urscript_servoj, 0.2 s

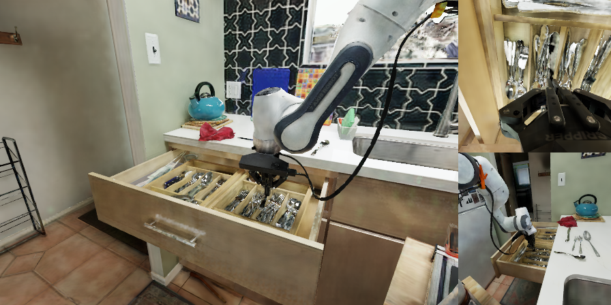R joints -33 14 31 -135 -32 148 92, 520 -37 -88, 6 -16 -99, 94 35 0, 6. Camera 137 522 298, 67 -66 -34, -70 -71 0
servoj([-0.5814, 0.2398, 0.5364, -2.3627, -0.5501, 2.5891, 1.6126])
rq_move(238)

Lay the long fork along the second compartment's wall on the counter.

servoj([-0.5935, 0.1996, 0.5517, -2.3751, -0.5069, 2.5753, 1.5773])
rq_move(255)
